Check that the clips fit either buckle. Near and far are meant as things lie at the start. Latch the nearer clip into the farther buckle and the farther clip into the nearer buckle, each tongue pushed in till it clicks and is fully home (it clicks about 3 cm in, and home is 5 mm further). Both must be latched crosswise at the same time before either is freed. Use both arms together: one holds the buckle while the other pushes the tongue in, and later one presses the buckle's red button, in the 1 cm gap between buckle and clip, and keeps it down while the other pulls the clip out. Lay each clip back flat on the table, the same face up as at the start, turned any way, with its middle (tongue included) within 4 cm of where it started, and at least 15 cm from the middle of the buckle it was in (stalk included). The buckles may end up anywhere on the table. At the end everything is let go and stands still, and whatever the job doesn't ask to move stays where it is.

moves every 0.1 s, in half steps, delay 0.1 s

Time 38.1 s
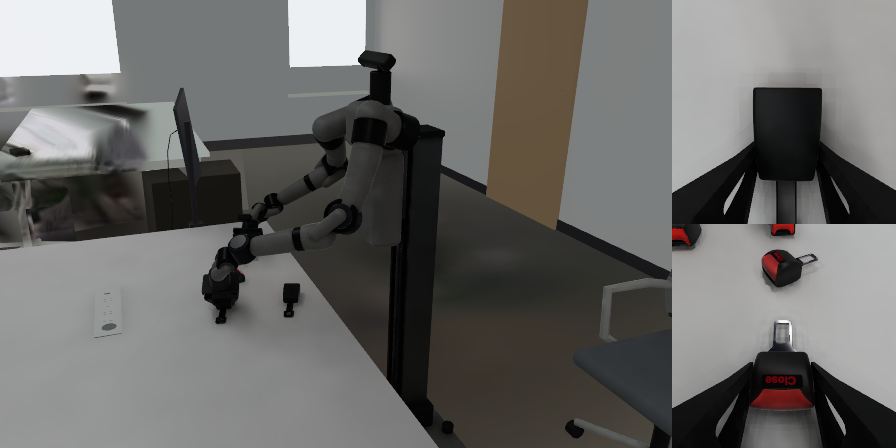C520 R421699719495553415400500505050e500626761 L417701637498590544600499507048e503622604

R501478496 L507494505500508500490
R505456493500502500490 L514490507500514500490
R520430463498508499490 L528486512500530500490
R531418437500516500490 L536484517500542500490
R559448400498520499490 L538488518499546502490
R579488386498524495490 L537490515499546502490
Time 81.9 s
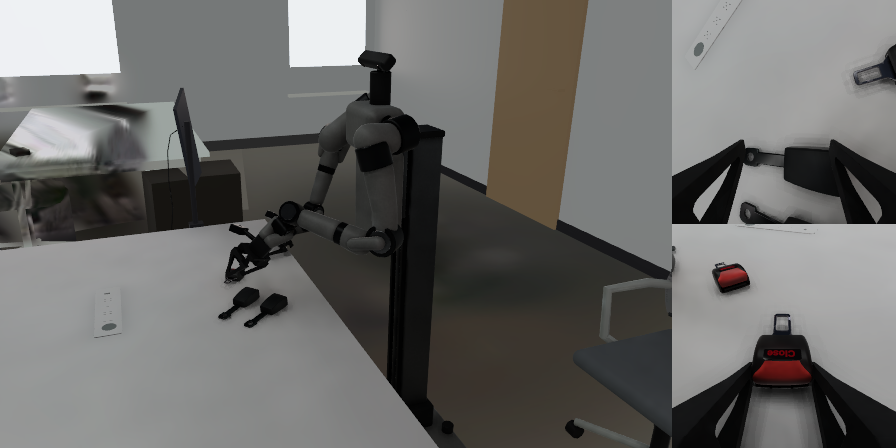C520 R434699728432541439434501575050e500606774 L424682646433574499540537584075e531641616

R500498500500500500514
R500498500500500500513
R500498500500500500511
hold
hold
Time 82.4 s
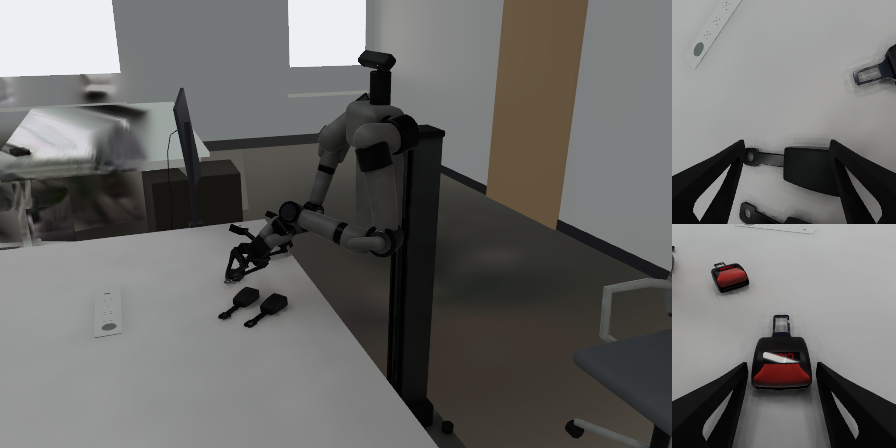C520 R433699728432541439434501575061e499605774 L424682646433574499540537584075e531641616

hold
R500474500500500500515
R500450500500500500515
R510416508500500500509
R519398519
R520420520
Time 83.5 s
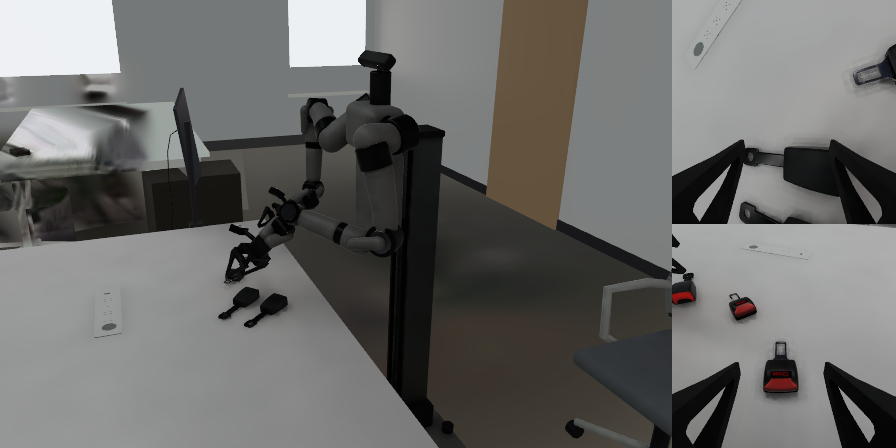C520 R437678732431541440434500575075e483582773 L424682646433574499540537584075e531641616

hold
hold
hold
hold
hold
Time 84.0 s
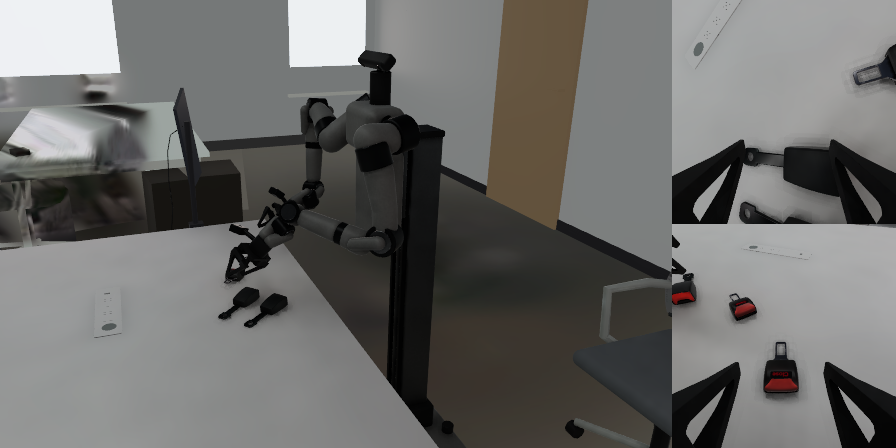C520 R437678732431541440434500575075e483582773 L424682646433574499540537584075e531641616

hold
hold
hold
hold
hold
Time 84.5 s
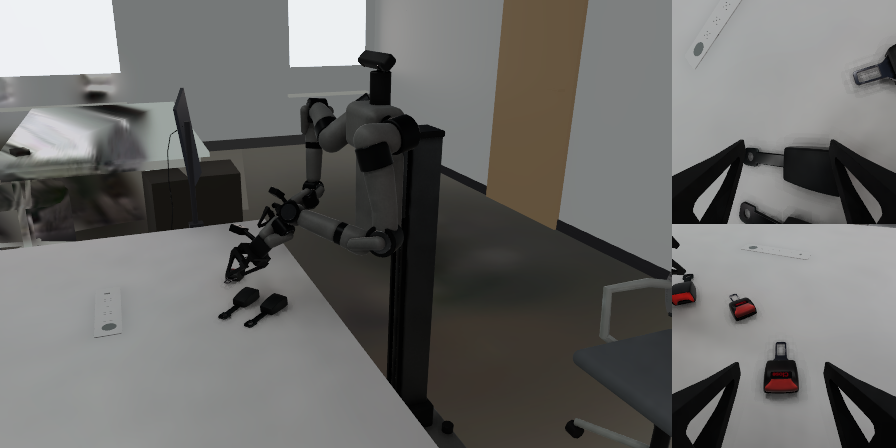C520 R437678732431541440434500575075e483582773 L424682646433574499540537584075e531641616

done
